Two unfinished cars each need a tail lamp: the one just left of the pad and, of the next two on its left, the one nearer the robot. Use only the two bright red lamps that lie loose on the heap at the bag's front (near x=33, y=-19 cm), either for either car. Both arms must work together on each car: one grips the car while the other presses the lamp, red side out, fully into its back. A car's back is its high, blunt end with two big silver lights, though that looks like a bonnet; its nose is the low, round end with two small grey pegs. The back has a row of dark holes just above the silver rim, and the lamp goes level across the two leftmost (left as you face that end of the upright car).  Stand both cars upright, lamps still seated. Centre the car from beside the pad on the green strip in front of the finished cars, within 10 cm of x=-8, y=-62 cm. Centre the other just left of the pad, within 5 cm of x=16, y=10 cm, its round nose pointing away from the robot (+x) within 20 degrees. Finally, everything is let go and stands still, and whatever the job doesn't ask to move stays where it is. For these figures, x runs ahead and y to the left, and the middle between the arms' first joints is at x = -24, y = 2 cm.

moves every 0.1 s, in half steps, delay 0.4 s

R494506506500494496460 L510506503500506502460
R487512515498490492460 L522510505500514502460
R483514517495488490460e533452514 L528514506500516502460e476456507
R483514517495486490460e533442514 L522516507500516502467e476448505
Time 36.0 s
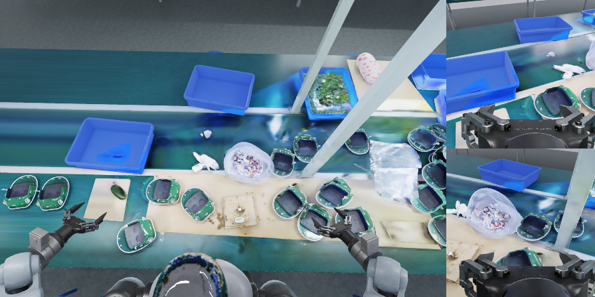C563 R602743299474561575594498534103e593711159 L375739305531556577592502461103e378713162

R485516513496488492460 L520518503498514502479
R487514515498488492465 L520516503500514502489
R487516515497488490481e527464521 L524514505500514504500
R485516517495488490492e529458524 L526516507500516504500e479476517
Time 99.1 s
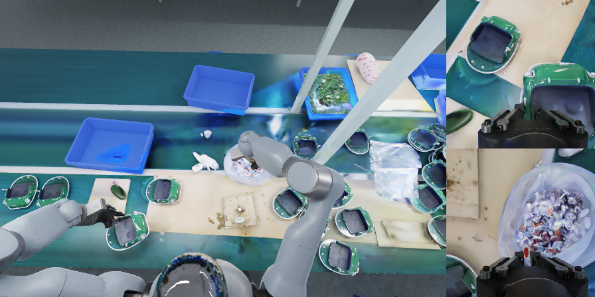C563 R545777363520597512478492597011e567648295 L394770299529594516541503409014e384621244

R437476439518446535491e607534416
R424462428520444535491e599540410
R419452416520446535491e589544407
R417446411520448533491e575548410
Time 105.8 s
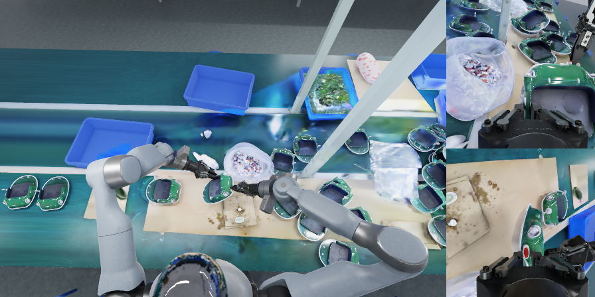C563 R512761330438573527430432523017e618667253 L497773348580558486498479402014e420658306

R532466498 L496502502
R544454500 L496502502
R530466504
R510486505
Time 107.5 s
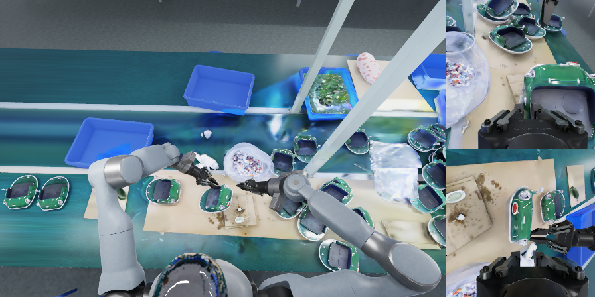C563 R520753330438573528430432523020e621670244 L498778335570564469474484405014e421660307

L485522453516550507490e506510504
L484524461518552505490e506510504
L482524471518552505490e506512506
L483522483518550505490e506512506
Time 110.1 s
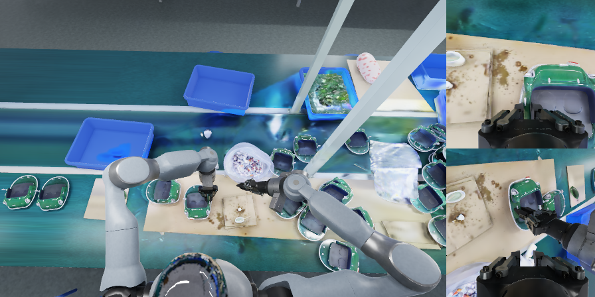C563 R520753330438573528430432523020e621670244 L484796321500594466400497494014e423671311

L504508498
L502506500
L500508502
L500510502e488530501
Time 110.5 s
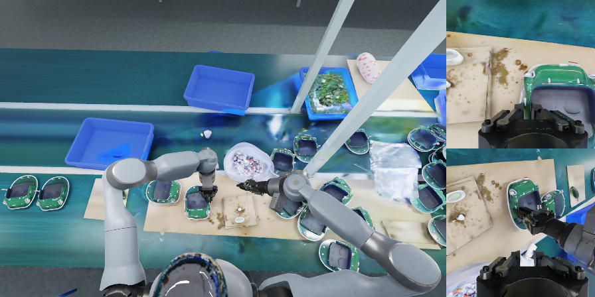C563 R520753330438573528430432523020e621670244 L484798321500594466400498494014e419677311

L500508502e484532501
L500504500
hold
hold
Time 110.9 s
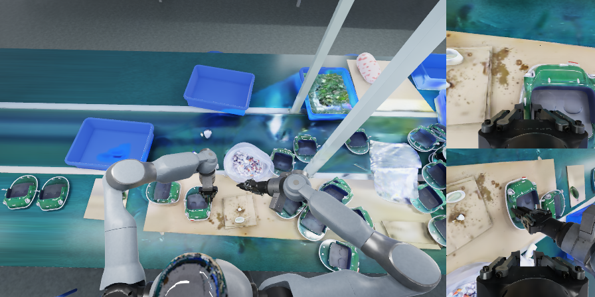C563 R520753330438573528430432523020e621670244 L485800321500594466400498494014e418681311

hold
L500502502500498500514
L500502500500498502513
L498502500500500502511
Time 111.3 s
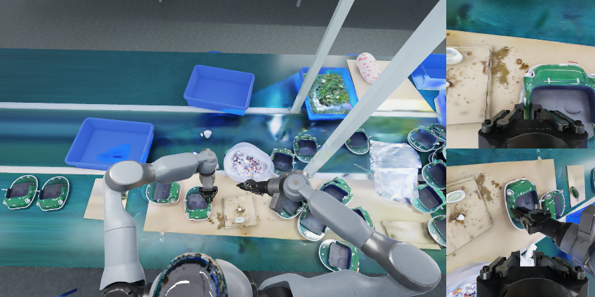C563 R520753330438573528430432523020e621670244 L485800321500594466400498494014e416684311

hold
hold
hold
hold
L500488504
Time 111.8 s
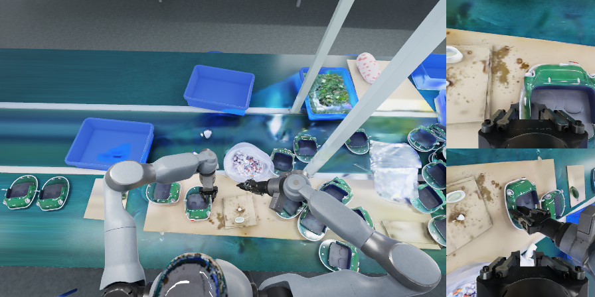C563 R520753330438573528430432523020e621670244 L485800321500594466400498493025e416684311

L500478508
L503482510
L503480510
L502474508e492496498
L503468514e492492496
L503470512
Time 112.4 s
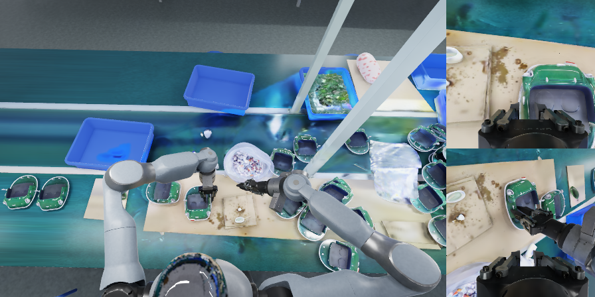C563 R520753330438573528430432523020e621670244 L484799322499594466400497494025e416683311

L503480510
L503480510
L501474510
L503468512
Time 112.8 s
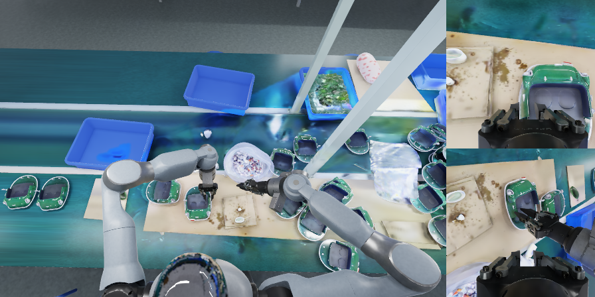C563 R520753330438573528430432523020e621670244 L484794324499594466400497494025e415682311

L503468514
L501470512
L501476510
L502488506
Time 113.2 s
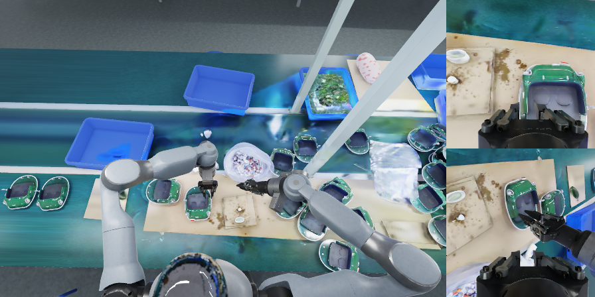C563 R520753330438573528430432523020e621670244 L484789325499594466400497494025e415680311

L502496504e504488500
Le504490500
hold
hold
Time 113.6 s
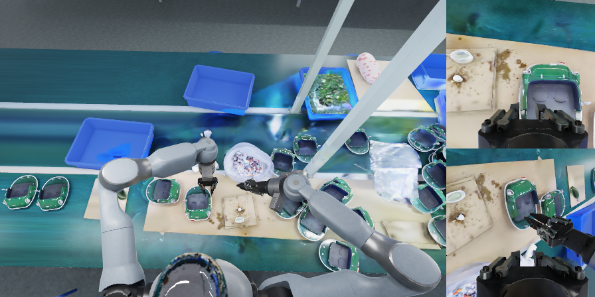C563 R520753330438573528430432523020e621670244 L484784327499594466400497494025e415677310

hold
hold
hold
hold
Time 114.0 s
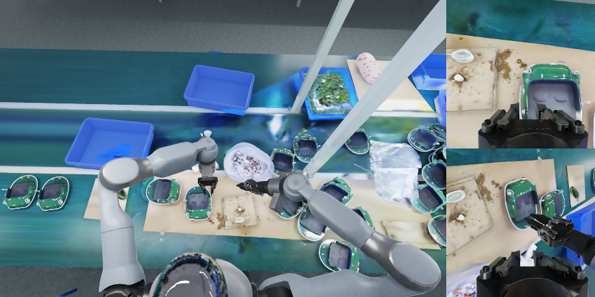C563 R520753330438573528430432523020e621670244 L484784327499594466400497494025e416676310

hold
hold
hold
hold
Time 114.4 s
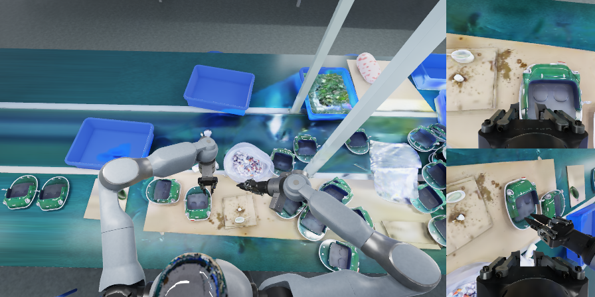C563 R520753330438573528430432523020e621670244 L484784327499594466400497494025e416676310

hold
hold
hold
hold
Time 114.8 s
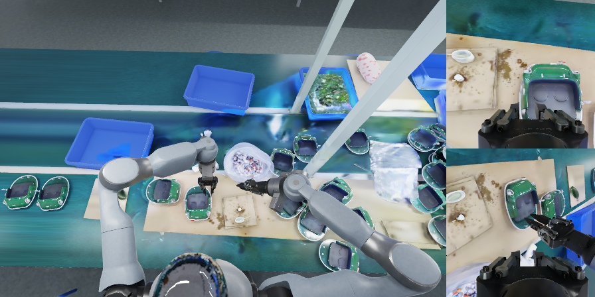C563 R520753330438573528430432523020e621670244 L485784327499594466400497494025e416676310

done
